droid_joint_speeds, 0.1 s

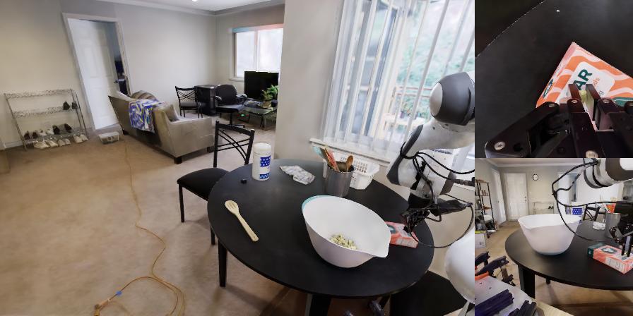R joints -22 29 -18 -126 20 153 -55, 406 -366 61, 0 0 -100, 1 100 0, 12. Camera -98 523 706, 87 -26 -41, -29 -96 1

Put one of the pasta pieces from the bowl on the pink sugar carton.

[0.01, 0.00, -0.01, 0.00, -0.01, -0.01, 0.01, 0.86]
